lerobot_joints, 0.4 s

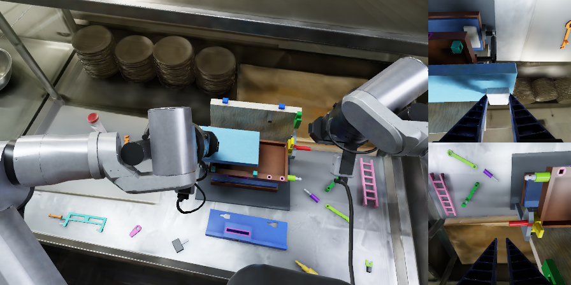R joints -121 -55 93 -74 72 -77 -48, 515 -142 219, 21 1 -98, -6 100 -1, 16. L joints -114 76 -83 -119 -100 -76 10, 460 173 228, 53 6 -85, -7 100 2, 34. Camera 95 54 851, 50 10 -86, 19 -98 0
{"right_j1.pos": -120.6, "right_j2.pos": -55.5, "right_j3.pos": 93.4, "right_j4.pos": -74.4, "right_j5.pos": 72.2, "right_j6.pos": -77.4, "right_j7.pos": -47.6, "right_grip.pos": 15, "left_j1.pos": -114.4, "left_j2.pos": 75.5, "left_j3.pos": -83.4, "left_j4.pos": -119.3, "left_j5.pos": -100.2, "left_j6.pos": -76.3, "left_j7.pos": 10.2, "left_grip.pos": 33}

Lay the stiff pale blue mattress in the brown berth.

{"right_j1.pos": -120.6, "right_j2.pos": -55.5, "right_j3.pos": 93.4, "right_j4.pos": -74.4, "right_j5.pos": 72.2, "right_j6.pos": -77.4, "right_j7.pos": -47.6, "right_grip.pos": 15, "left_j1.pos": -112.5, "left_j2.pos": 61.2, "left_j3.pos": -80.1, "left_j4.pos": -112.9, "left_j5.pos": -103.0, "left_j6.pos": -79.6, "left_j7.pos": 3.9, "left_grip.pos": 0}
